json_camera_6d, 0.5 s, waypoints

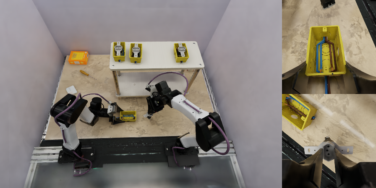R 59 106 968, -54 28 80, 76 -26 60, 22. L -113 146 1012, 98 11 18, 0 86 -51, 60. Camera 983, 3 -50 -87
{"right": {"position": [0.059, 0.106, 0.968], "rotation": [-0.373, -0.925, 0.072, 0.757, -0.259, 0.600], "gripper": 0.022}, "left": {"position": [-0.113, 0.146, 1.012], "rotation": [0.209, -0.502, -0.839, 0.002, 0.859, -0.513], "gripper": 0.060}}

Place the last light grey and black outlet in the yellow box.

{"right": {"position": [-0.082, 0.085, 0.926], "rotation": [-0.024, -1.000, -0.009, 0.999, -0.024, 0.031], "gripper": 0.000}, "left": {"position": [-0.114, 0.146, 1.013], "rotation": [0.210, -0.502, -0.839, 0.004, 0.858, -0.513], "gripper": 0.019}}
